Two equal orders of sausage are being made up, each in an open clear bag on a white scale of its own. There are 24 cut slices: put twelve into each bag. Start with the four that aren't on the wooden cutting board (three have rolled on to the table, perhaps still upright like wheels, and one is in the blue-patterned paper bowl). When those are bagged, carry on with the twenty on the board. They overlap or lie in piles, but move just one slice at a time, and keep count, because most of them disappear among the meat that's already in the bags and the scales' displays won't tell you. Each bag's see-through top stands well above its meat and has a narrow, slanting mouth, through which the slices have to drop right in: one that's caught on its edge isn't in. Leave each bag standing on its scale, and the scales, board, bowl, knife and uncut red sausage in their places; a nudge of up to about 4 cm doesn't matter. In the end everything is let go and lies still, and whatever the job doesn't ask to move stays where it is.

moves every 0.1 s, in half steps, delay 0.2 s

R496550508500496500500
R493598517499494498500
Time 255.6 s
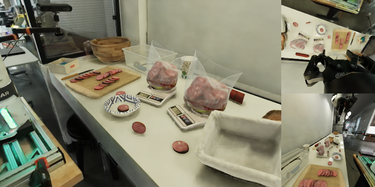C528 R478497427493598516422485560089e380428353

R490656527498482497492
R486694532497470495492
R485700530495456493491
R485692528494448492500
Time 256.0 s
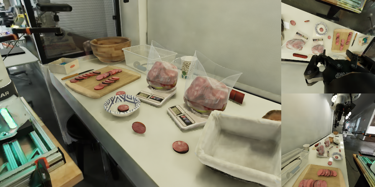C528 R477511430493599515419485557083e382427355

R490678524493440490494
R493668525492436489500
R496664522492434489492
R498664521492432489500
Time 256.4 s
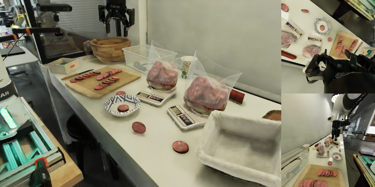C528 R474540434493599510407490535075e390427363

R499664520492434489500
R501666522492436489500
R501660522493442490500
R502652523494448492500
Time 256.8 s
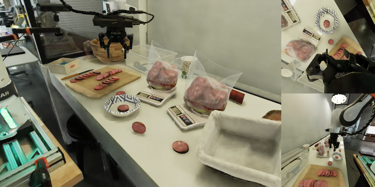C528 R472561438495600505400495508069e399428374

R502620520497464495500
R504590517498478497500
R511538512500488497500
R517496510502494499500
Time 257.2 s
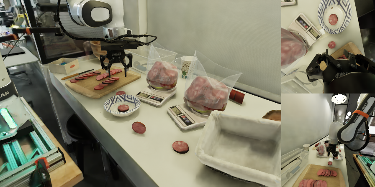C528 R470586440499600500402499480069e410434391

R516478513
R514476510
R509480506
R506482501
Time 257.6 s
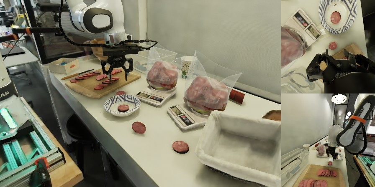C528 R470590440500600499403500477069e412436395

R503484500
R503484500
R503486500
R502488499
R500492497
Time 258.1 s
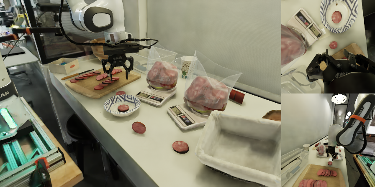C528 R471588441501600500403500477069e412436394

hold
hold
R499504498
R499504498
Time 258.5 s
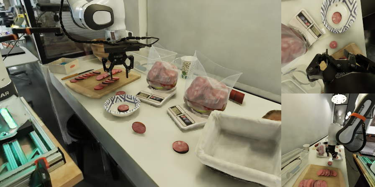C528 R472587441500600500403500476069e411435393

R500504500
R500504500
R500504500
R500504500
R500504500
R500504500
R498504501
R498504501
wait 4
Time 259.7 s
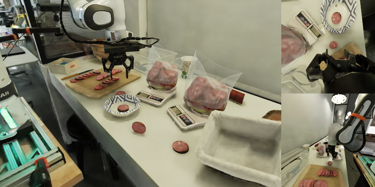C528 R471587441499600500403499476069e412435394

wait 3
R503530500
R502558499
R504562499
R506572498
R507570500
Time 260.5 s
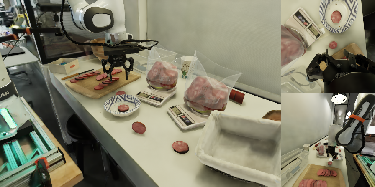C528 R471590441499600500403499477069e413437395

R511562505
R512554506
R512538506
R512532506
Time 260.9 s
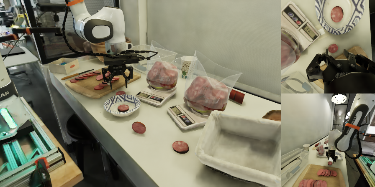C528 R470600440499600499403499477069e418441401

R512526506
R512520506
R512518506
R510516507
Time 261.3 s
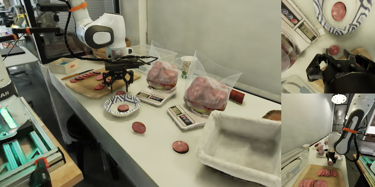C528 R470604440499600499403498477069e421444404

R509514506
R509514506
R509512506
R509510506
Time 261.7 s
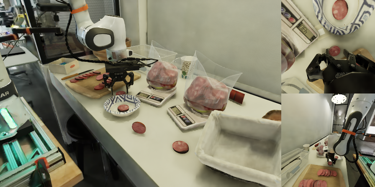C528 R470607440499600499403498477069e422446405

R509508506
R508508504
R508508504
R508510504
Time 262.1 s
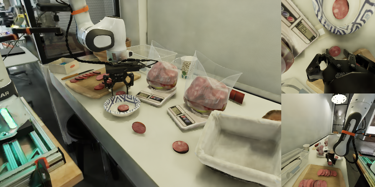C528 R470608440499600499403499477069e423446405

R507512503
R507512503
R507512503
R507512503
R507512503
R506512501
R504512499
R504512499
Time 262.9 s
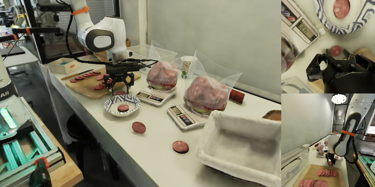C528 R471608441499600500403499477069e423447405

R502512499
R500512497
R500512497
R500512497
R500498497
R499486498
R499486498
R499488498
R499488498
R499488498
R499488498
R499488498
R499488498
R498488497
R498488497
R498488497
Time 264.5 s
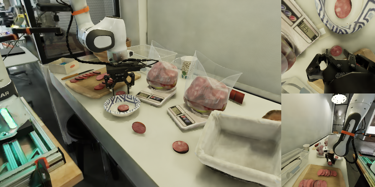C528 R472608441500600500403500477069e423447406

R499490498
R499492498
R498496497
R497500495
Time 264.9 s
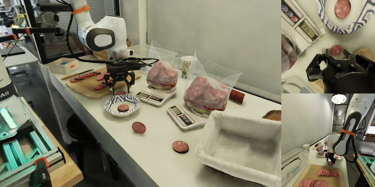C528 R472606441500600500403500476069e423446405

R495502496
R495502496
R496502498
hold
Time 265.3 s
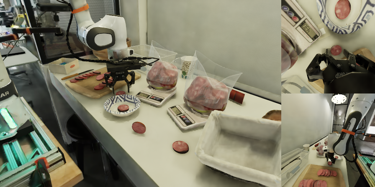C528 R472606441499600500403499476069e422446405

hold
hold
hold
hold
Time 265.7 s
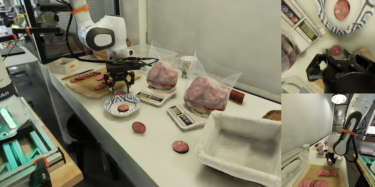C528 R471606440499600499403499476069e422446405

R501500502502500499460
R501500502502500499460
R501484502502500499460
R501466502502500499460
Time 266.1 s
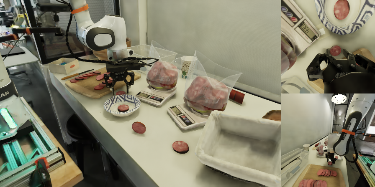C528 R471606440499600499403499476061e422446405

R514430492502500499460
R525400483500500500460
R546394468500500500460
R562400456
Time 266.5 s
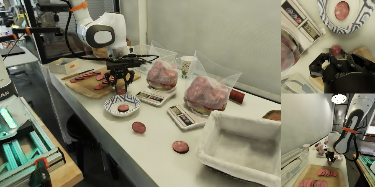C528 R473602441501600500403501476046e420443402

R554428459
R543454464
R524478478498496504490
R515494490498494504490
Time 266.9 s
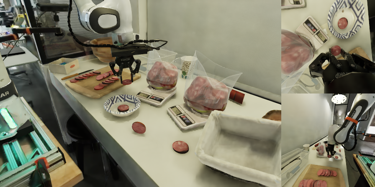C528 R481588436502600501402502478046e415437394

R508500497498494504490
R507502500498494504490
R509502499498494504490
R510500500498494504490
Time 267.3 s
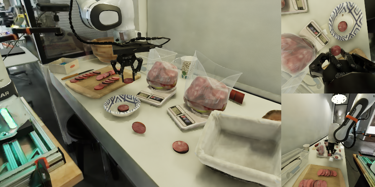C528 R482586434502600501402502479046e415436392

R510500500
R511502502
R508504501
R506506501
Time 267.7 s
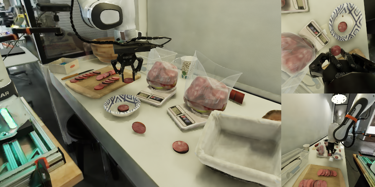C528 R483586434500600500403500477046e415436392

R501508502
R498506501
R498504501
hold
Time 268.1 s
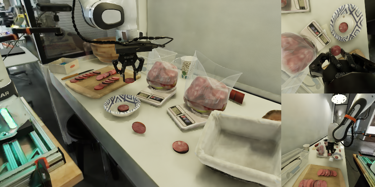C528 R484586434500600500403500476046e415436392

R500498503
R498498504
R498498504
hold
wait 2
